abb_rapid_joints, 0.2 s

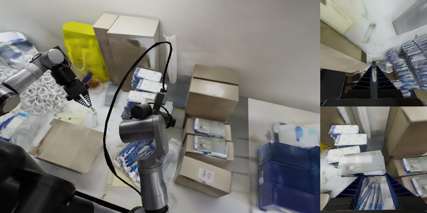R joints -10 -45 -7 -129 -35 82 -65, 436 -330 263, 71 0 -71, 0 -100 -1, 64. L joints -66 19 -6 -34 55 95 23, 447 81 155, -17 -47 -87, 87 -49 10, 13. Camera 44 -438 918, 55 17 -82, 29 -96 0
T_ROB_R: MoveAbsJ [-10.0,-44.7,-7.0,-129.0,-35.4,82.0,-65.2], vmax, fine, tool0;
T_ROB_R: g_MoveTo 64.4;
T_ROB_L: MoveAbsJ [-65.5,19.3,-5.8,-33.7,55.3,95.3,23.2], vmax, fine, tool0;
T_ROB_L: g_MoveTo 13.4;

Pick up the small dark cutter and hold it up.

T_ROB_R: MoveAbsJ [4.1,-45.8,-18.0,-132.1,-41.5,76.2,-70.3], vmax, fine, tool0;
T_ROB_R: g_MoveTo 49.6;
T_ROB_L: MoveAbsJ [-66.9,19.3,-5.5,-31.0,55.6,95.2,24.0], vmax, fine, tool0;
T_ROB_L: g_MoveTo 0.0;
